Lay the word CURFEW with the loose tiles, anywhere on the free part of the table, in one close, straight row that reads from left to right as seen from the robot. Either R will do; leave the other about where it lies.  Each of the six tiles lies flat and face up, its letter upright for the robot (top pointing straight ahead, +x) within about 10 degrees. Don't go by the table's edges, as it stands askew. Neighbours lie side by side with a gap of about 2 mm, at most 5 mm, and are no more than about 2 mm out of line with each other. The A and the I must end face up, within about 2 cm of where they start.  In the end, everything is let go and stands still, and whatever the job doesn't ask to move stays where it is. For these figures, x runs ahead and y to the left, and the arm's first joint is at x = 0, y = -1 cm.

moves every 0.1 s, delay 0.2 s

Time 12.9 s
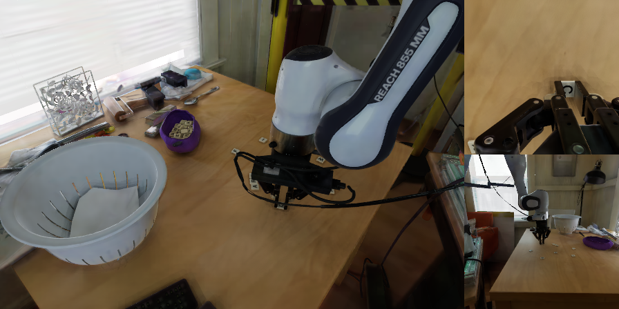C540 R530630362500600500403500525017e595473342

hold
hold
hold
R501500500500501499524
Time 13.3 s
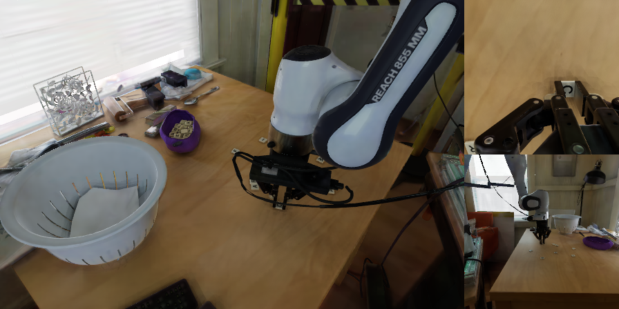C540 R530630362499600500403500525017e595473342

R501500500500501499524
R501495501500501499524
R501489502500501499516
R503481511500503500507
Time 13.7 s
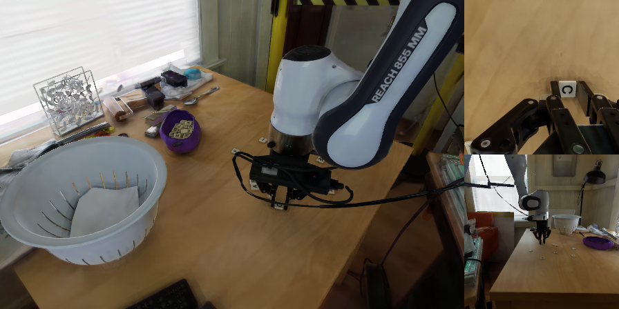C540 R530630362499600500403500525035e595473342

R505473518500505499500
R510469534500510499500
R513467545500514499500
R516472557500518500500
